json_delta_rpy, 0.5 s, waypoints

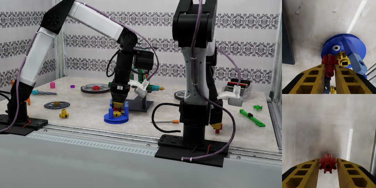R 138 -360 32, 3 -34 -94, -100 -7 -1, 27. L 175 1 52, -4 15 -99, -96 -28 0, 13. Camera -865 -412 398, 92 29 -27, 30 -95 1

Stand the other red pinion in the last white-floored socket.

{"right": {"position": {"x": 0.6, "y": 1.1, "z": 0.0}, "rotation": {"roll": 0.1, "pitch": -0.4, "yaw": 0.7}, "grip": 0.00}, "left": {"position": {"x": 0.0, "y": 0.0, "z": -4.0}, "rotation": {"roll": 0.6, "pitch": 0.3, "yaw": 0.4}, "grip": 0.27}}
